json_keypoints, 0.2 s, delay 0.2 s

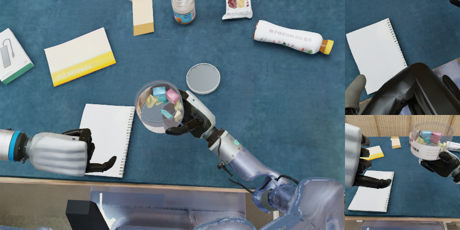R 303 -74 222, -26 51 82, 90 44 1, 95, tips -18 76 133, -25 155 140, -29 81 83, -46 75 77, -61 73 66. L 228 76 198, 36 -13 -92, -41 -91 -3, 98, tips 19 69 136, 31 154 142, 32 75 86, 43 76 68, 56 77 54. Camera 24 -208 847, 39 16 -91, 8 -99 -14
{"right": {"points": [333.9, -135.4, 123.6, 251.4, -99.5, 221.7, 354.7, -48.6, 222.3], "thumb": [-17.7, 76.5, 133.2], "index": [-25.0, 155.5, 139.6], "middle": [-28.9, 80.7, 83.1], "ring": [-46.4, 74.8, 77.5], "little": [-61.1, 73.1, 66.2]}, "left": {"points": [185.2, 91.7, 308.8, 203.9, 21.7, 196.3, 252.1, 129.6, 199.3], "thumb": [19.1, 69.5, 136.4], "index": [31.5, 154.2, 142.4], "middle": [31.5, 75.4, 86.3], "ring": [42.6, 75.9, 68.3], "little": [56.3, 77.2, 54.2]}}

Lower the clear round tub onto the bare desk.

{"right": {"points": [333.7, -135.4, 123.6, 260.0, -95.2, 221.8, 346.1, -52.8, 222.2], "thumb": [-17.8, 75.8, 133.6], "index": [-25.1, 154.9, 139.7]}, "left": {"points": [240.7, 53.1, 390.5, 260.9, -18.3, 277.5, 300.2, 99.9, 278.5], "thumb": [19.1, 69.8, 136.3], "index": [31.5, 153.8, 142.5]}}
